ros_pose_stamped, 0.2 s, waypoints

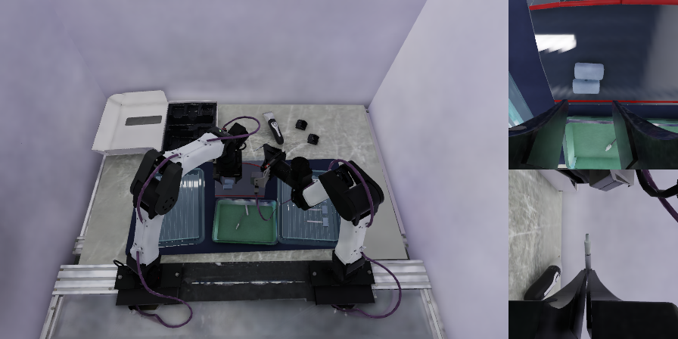R 410 -68 140, 69 72 -8, 9 3 100, 4. L 329 66 56, 20 0 -98, -1 -100 0, 48. Camera -177 2 965, 52 -3 -86, -2 -100 3
right_pose: {position: {x: 0.4101, y: -0.0684, z: 0.1403}, orientation: {x: 0.288, y: 0.675, z: 0.636, w: 0.238}}
right_gripper: {position: 0.0041}
left_pose: {position: {x: 0.3291, y: 0.0662, z: 0.0561}, orientation: {x: -0.995, y: 0.004, z: -0.098, w: 0.001}}
left_gripper: {position: 0.0478}

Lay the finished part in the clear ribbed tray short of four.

right_pose: {position: {x: 0.4102, y: -0.0685, z: 0.1403}, orientation: {x: 0.288, y: 0.676, z: 0.636, w: 0.238}}
right_gripper: {position: 0.0000}
left_pose: {position: {x: 0.3254, y: 0.0671, z: 0.0435}, orientation: {x: -0.995, y: 0.004, z: -0.097, w: 0.002}}
left_gripper: {position: 0.0505}
